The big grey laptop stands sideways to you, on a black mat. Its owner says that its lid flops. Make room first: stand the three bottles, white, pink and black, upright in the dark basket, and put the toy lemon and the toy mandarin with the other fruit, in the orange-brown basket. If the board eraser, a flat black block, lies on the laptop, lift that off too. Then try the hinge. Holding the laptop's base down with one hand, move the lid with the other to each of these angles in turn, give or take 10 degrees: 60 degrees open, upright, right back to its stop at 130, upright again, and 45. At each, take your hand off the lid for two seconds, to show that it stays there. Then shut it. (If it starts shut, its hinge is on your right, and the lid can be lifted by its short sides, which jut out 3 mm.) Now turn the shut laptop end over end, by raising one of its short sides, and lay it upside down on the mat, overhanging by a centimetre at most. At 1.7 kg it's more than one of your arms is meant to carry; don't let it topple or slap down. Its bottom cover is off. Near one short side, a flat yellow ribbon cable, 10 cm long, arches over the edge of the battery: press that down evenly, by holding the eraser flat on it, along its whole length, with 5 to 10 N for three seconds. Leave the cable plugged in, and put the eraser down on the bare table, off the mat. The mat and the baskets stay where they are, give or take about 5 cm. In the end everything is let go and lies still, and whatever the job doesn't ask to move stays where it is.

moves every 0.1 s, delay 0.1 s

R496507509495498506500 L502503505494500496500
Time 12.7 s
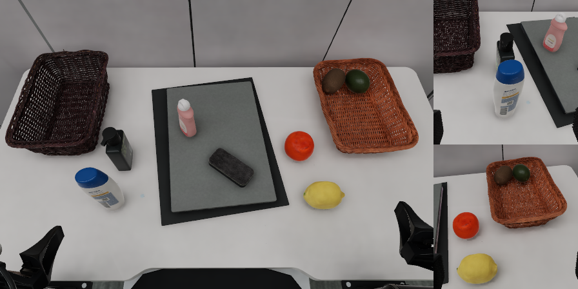C561 R578603282505549587600503492100 L431607277517554582598488487100

R491514518490497512500 L504506511487500491500
R488520526487498514500 L505508516483499489500
R488522529486500513500 L505506520482497489500
R489522529486502511500 L506505523483493492500
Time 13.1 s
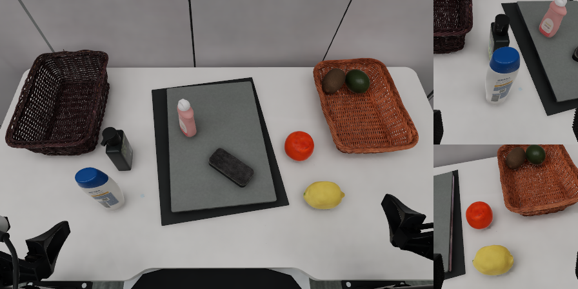C561 R575608287496558581599515494100 L432611280522566572597479489100

R488522529486503509500 L506505526483490495500
R489521530487505507500 L507507528485488499495
R489520531488506505500 L509508530486486500495
R488520530489507503500 L510509533490483505494
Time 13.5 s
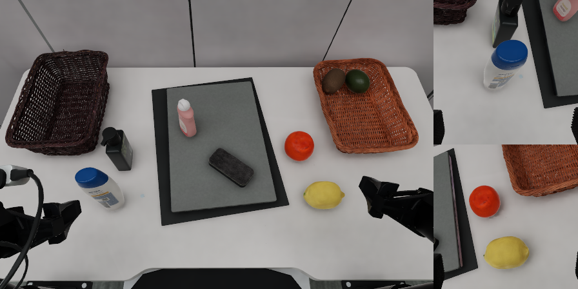C561 R571615296491571570596524488100 L434615287518580557597475504097

R489520530490509500500 L508509536493481508500
R489519531492509499500 L508510537496483510500
R489517532493509498500 L509511537497485510500
R488516533494509498500 L511511537498488510500
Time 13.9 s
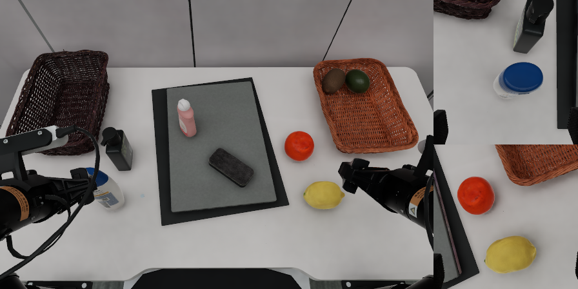C561 R568624305497580560594522475100 L436619298498587549596488525092

R487517532494508498500 L511511537499490510500
R487517532495508497500 L509507525501495506500
R487518531495507497500 L506502514502498502500
R487518531496506497500 L504499506
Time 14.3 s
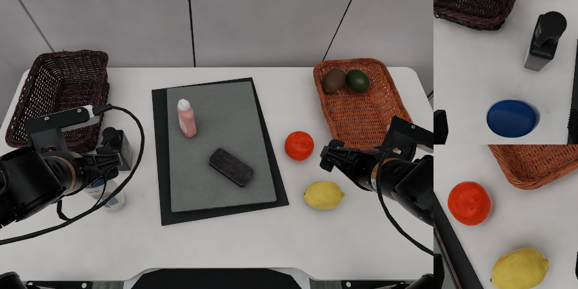C561 R564631315506585552592516463100 L438624307483587545594501535092

R487519531496506497500 L504498504
R487518531496505497500 L503498503
R487518531495504497500 L503498503
R487519531495504497500 L503498502
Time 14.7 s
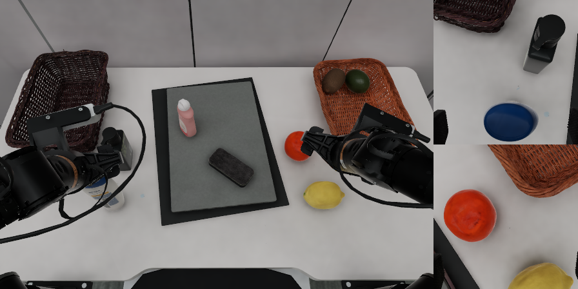C561 R561638324512588545589510455100 L438624308483587546594500535092

R487520531495503497500 L502499502
R492513521497502498500
R494512519497502498500
R495511518497502498500
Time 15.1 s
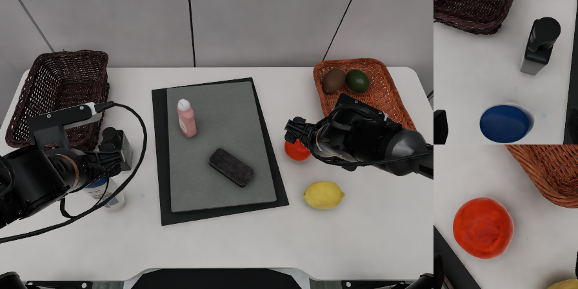C561 R556644332516590540588506452100 L439623308483587547594499535092

R494512518497502497500
R497508512498502498500
R499507510498502498500
R500507509497502498500
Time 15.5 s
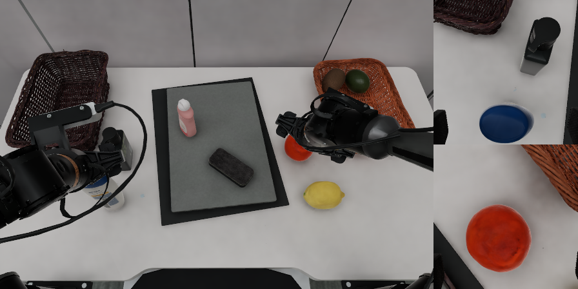C561 R553647337517591538588504452100 L439623308483587547594499535092

R500507509497502498500
R501507508497502498500
R501506507498501498500
R501506507498501497500
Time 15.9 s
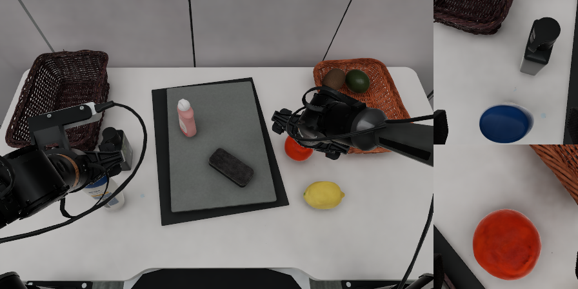C561 R552649340518592536587503450100 L439623308483587547594499535092

R501506507498501497500
R502504505498501498500
R503502503
R504501501
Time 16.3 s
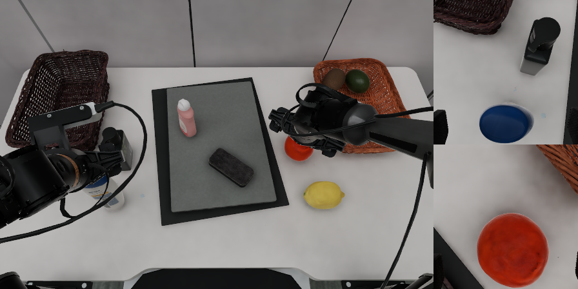C561 R551651342519592535586502450100 L439623308483587547594499535092

R504501501
R504502500
R503501500
R502501500
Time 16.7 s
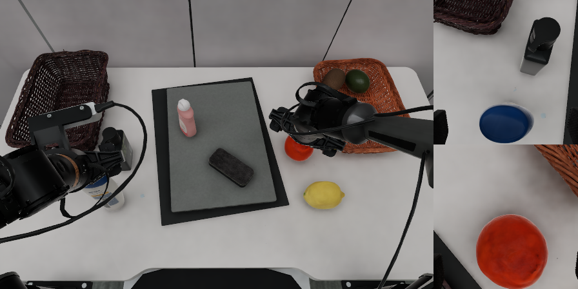C561 R552651342519592534586501449100 L439623308483587547594499535092

hold
hold
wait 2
R501512502 L501511499500505500500
R501525503 L501523499501510501500
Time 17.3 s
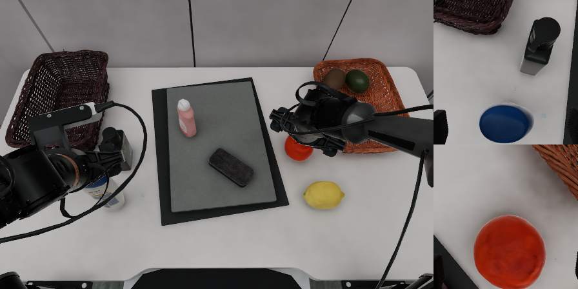C561 R552652342520592534586500449100 L439623309484587547594499534092

R500531503 L501532499500511500500
R499533501 L500534499500509500500
R499527500 L500531499500505499500
R499522500 L500529499
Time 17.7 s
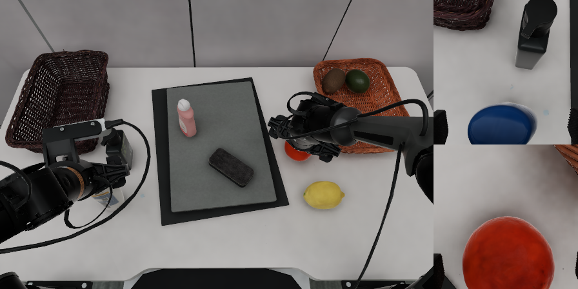C561 R553661343521592533586499449100 L440633308489587549597499524092

R499513499501500501460 L499524499
R500507499500500500460 L499520499
R500503498500500500460 L498513499500499500460
R500502498500499500460 L498507498499499500460
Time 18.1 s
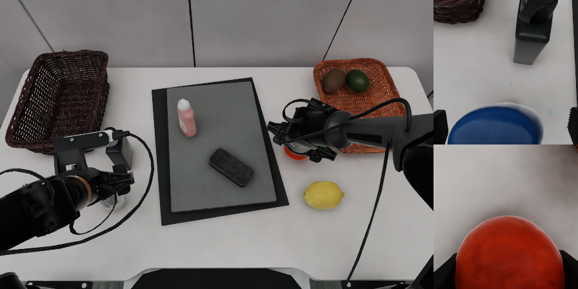C561 R553665343521592534586500449067 L440640309490587549598499522085

R500502498500499500460 L497504498499499500460
R500502498500499500460 L498503497499499500460
R500501499 L498503497499499500460
R500501499 L498503497499499500460
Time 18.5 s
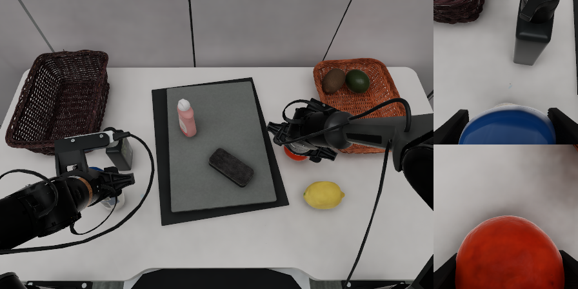C561 R553665343520592534586499450067 L440640309490586549598499522059

L498503497
L498503497
L498503498
R500486499 L498502498
R500472499 L498502498
R502460501 L498488498
R503453504 L499474498
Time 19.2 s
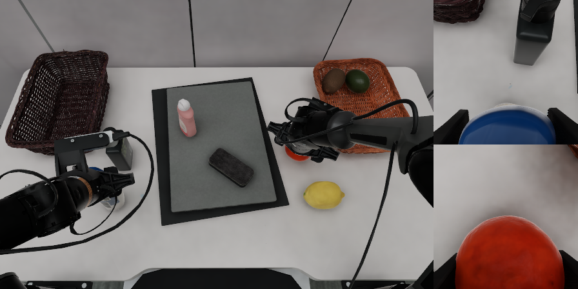C561 R553662342521592533586499450067 L440640309490586549597498522059

R501465505 L499464500
R501479503 L501458504
R500489502 L502461506503501499490
R500492503 L501471506503501499490
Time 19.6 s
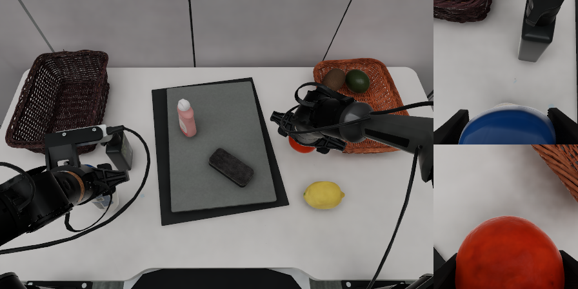C561 R553654343521592533587498450067 L439633307489588546597500523059

R499491503 L501475506503501499490
R499491503 L501475507503501499490
R499493503 L502474507503501499490
R499495502 L502476507504501499490
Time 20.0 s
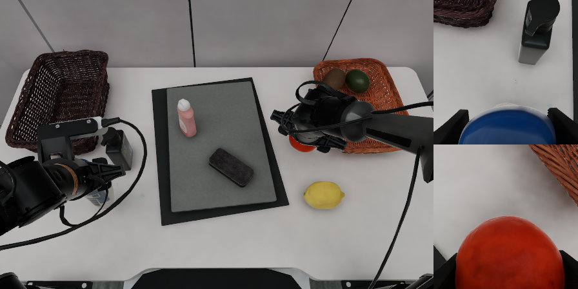C561 R553652343521592533586499450067 L439629307489588546597501523059

R500498501 L501477507504500499490
L501478507504500499490
L501477507503500499490
L502478507503501499490
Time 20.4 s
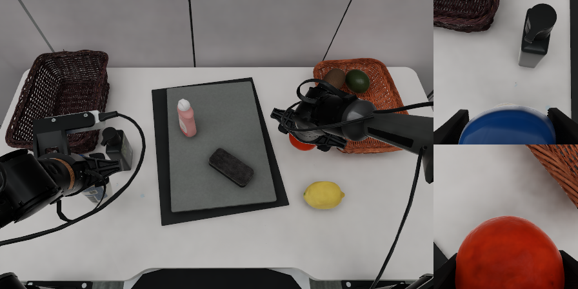C561 R553652343520592534586499450067 L438626308488588546597501523059

L502481506504501498490
L502484505504501498490
L502485505504501498490
L502486505503500499490
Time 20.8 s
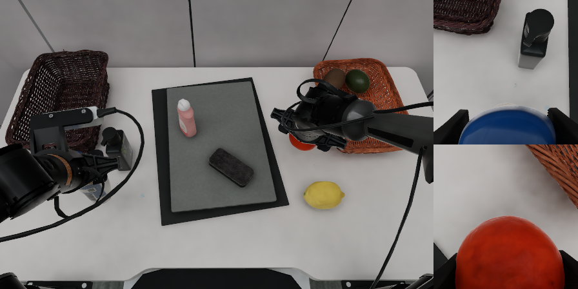C561 R553652343520592534586499450067 L438624308488588546597501523059

L502487505503500499490
L502486506504501499490
L502489505503501499490
L501493503
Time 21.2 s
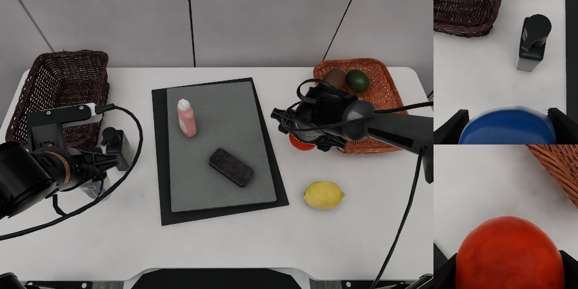C561 R553652343520592534586499450067 L439622309489588547597500523059

L500496502
hold
hold
hold
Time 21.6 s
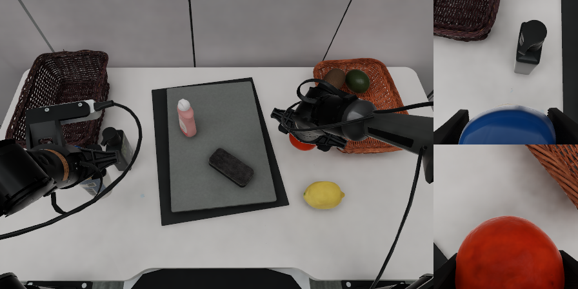C561 R553652343520592534586499450067 L439621310490587548597499523059

hold
R503487503500501500490 L499486502500500499490
R507475505500502501490 L498472504500501499490
R515470511500504500490 L495465509
R521472515500506500490 L493465513499502499490
R527481519500507499490 L490471519499502500490
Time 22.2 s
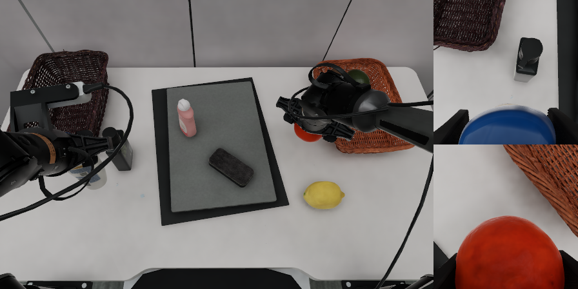C561 R556644347521592534585500447067 L437611312490587549597498522059

R529486521499507499490 L489477525499503501490
R531492522499507499490 L488486530499503501490
R531498523498507500490 L487490534499503501490
R531503522498507500490 L487495537499504500490
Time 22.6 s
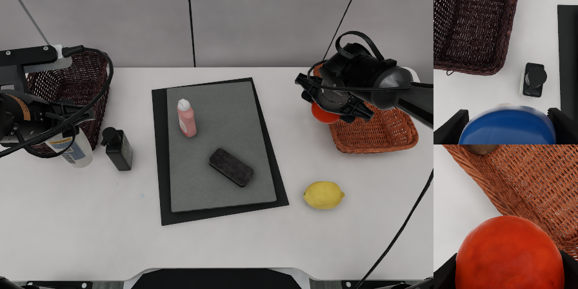C561 R566637354524591533579501439067 L432603320490587549598500521059

R531505523497508500490 L488497540500504499490
R530507523498508499490 L489499541501505499490
R530509524498508499490 L489501542502505499490
R529513523498507500490 L488503542502505498490
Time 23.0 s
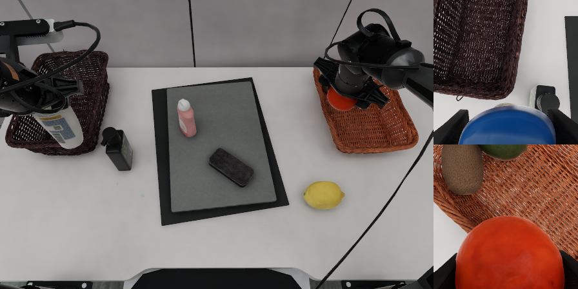C561 R577637363527591530573501432067 L426602332490588547598501518059

R529516523498507500490 L488504543502505498490
R527523521498506500490 L488505543502504498490
R525528519499506500490 L488505542503504498490
R519535515499505500490 L488506542503504498490
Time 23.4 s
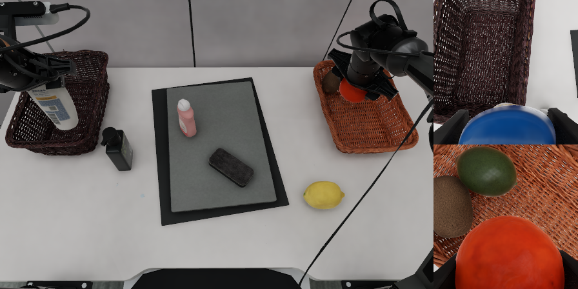C561 R587641370529592527567501426067 L420604344492588546599502514059

R514539514499504500490 L488506542503504498490
R508540511 L488508542503504498490
R504539509 L488508542503503498490
R502532506 L488510542503503498490
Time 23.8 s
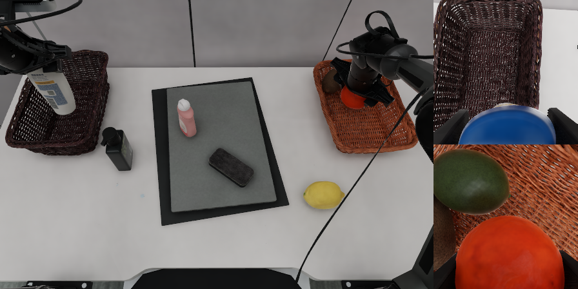C561 R592652373530592524564499423067 L415607357494589546599501510059

R501529502 L487510541503503498490
R500521500499500499520 L487512540504503498490
R500514499499500500520 L488513540504503498490
R500510499499499500516 L488515539504503498490
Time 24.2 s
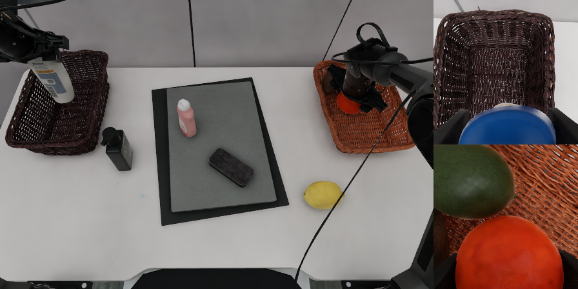C561 R592658374531592525563500423077 L410613369496589546600501507059

R500509499 L489517538504503498490
R500495499 L490521535504502498490
R499482498 L491523533504502498490
R499482498 L495515524504501498490
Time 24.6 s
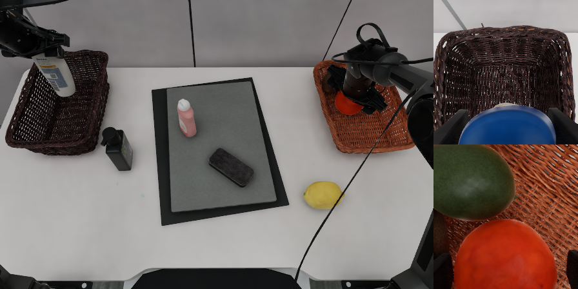C561 R592658375530592525564500423086 L405621379498589546600500503059

R499475499 L497514519504501499490
R499474500 L499513516504500499490
R499475499 L499514516504500498490
R499480499 L500511513504500498490
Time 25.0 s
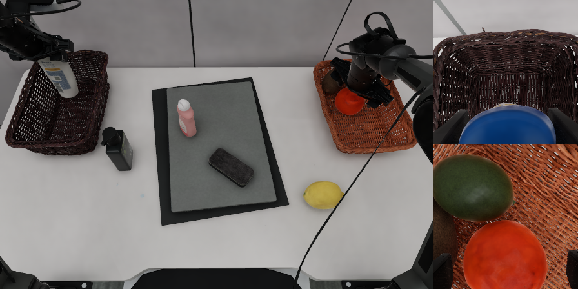C561 R593651375530592525564500423086 L403628383499589546600500502059

R498487499 L500509511504500498490
R498494499 L501506509504499498490
R498496500 L502507507504499498490
R498497500 L502508506503499498490
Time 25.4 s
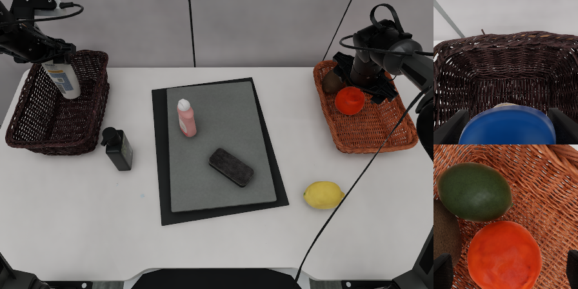C561 R593648374531592525564499423086 L402631385499588547600500501059

R498497500 L502509505503499498490
R498497500 L502509505503499498490
R499497500 L502508505503499498490
R499498501 L502505505503499498490
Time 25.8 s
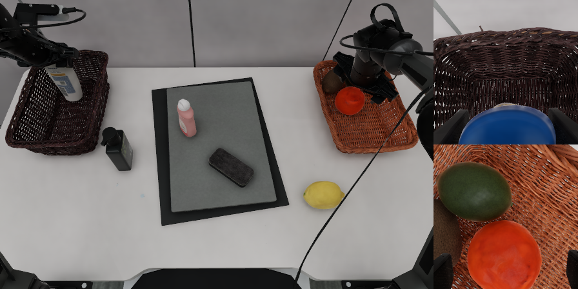C561 R593648374530592524564499423086 L402634385500588547600500501059

L502502505503499498490
L502500505503499498490
L502499504503499498490
L502499504502499498490
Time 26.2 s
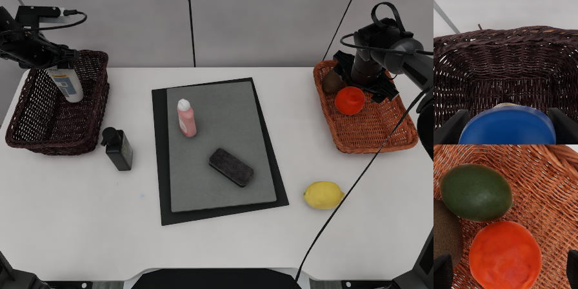C561 R593647375530592525564500423086 L402636386500588547600500501059

L502499504502499498490
L502499504
L501499503
L500499502
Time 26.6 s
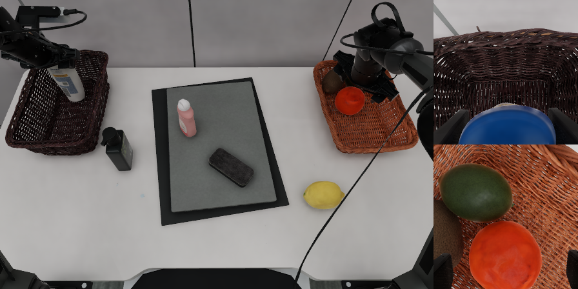C561 R593647375530592525564500423086 L403636386501588548600499501059

hold
hold
hold
R497494493498494499500 L500495500
R494488487495487499500 L500490500
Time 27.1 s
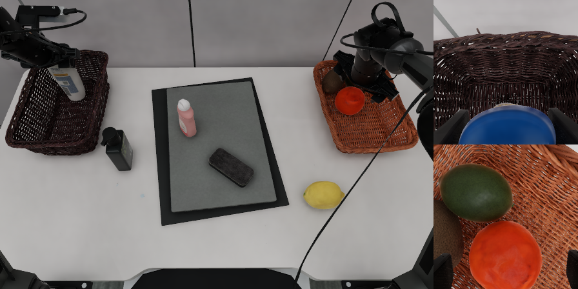C561 R593647375530592525564500423086 L403636387501587549600498502059

R492488481492482499500 L500498500
R491492478491480499500 L500508498
R490497477490479499500 L500513498
R490500477490479499500 L501515498
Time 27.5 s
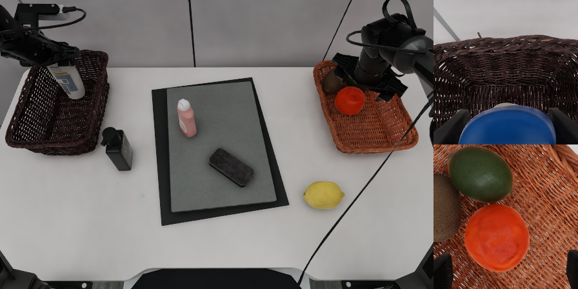C561 R590642370526594524577494437086 L403635387501587549600498502059

R490500477490478499500 L501510499500500500526
R489500477490478500500 L500505499500500501526
R489501477491478500500 L501506498499500500521
R489501477491478500500 L502507495
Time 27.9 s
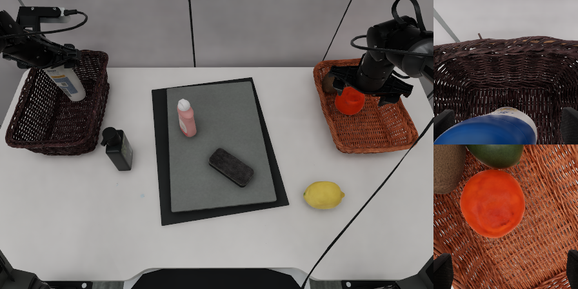C561 R587641362521596519590488459086 L403637388500586551600499502082

R489502476492478500500 L502496494
R489502476492478501500 L502484494497501500500
R489502477493477501500 L502473494
R489502478494478501500 L502469494
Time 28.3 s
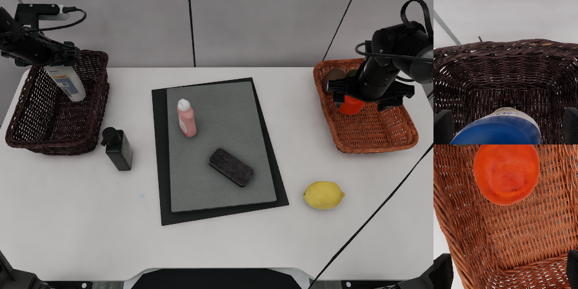C561 R583641355516597516598487483086 L403633388501586551600498501084

R492502484495485501500 L501479494
R494502486496487501500 L500484493496500500500
R494503487497488501500 L500487493496500500500
R494503486497488500500 L500488493496499500500
